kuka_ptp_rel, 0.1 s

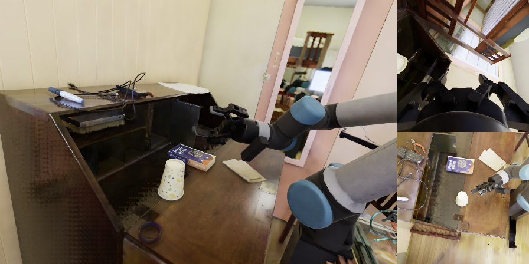R joints -212 -122 149 -61 16 93, 399 187 279, 71 69 15, -44 26 86, 85. Camera 192 670 433, 39 -86 -33, -87 -46 16

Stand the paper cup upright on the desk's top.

PTP_REL {A1 2.12, A2 1.61, A3 -0.11, A4 -0.11, A5 3.81, A6 3.01}
